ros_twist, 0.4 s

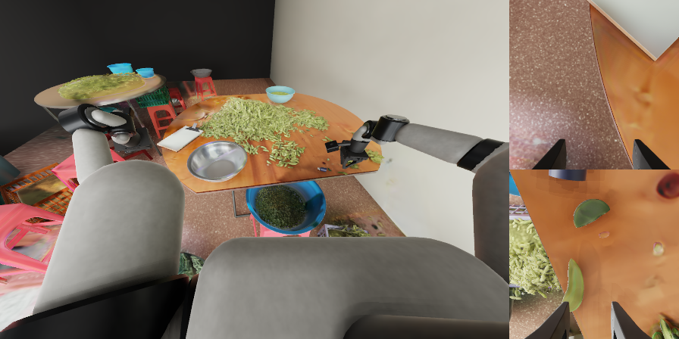R 505 -330 41, 2 0 -100, 99 -12 2, 23. L 520 489 128, 60 21 -77, 34 -94 1, 37. Base. Camera 63 60 468, 70 0 -72, 0 -100 0

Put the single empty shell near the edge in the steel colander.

right_twist: {linear: {x: -0.012, y: -0.002, z: -0.040}, angular: {x: 0.00, y: 0.00, z: -0.12}}
right_gripper: {position: 0.024}
left_twist: {linear: {x: 0.000, y: 0.000, z: 0.000}, angular: {x: 0.00, y: 0.00, z: 0.00}}
left_gripper: {position: 0.037}
cmd_vel: {linear: {x: 0.000, y: 0.000}, angular: {z: 0.000}}
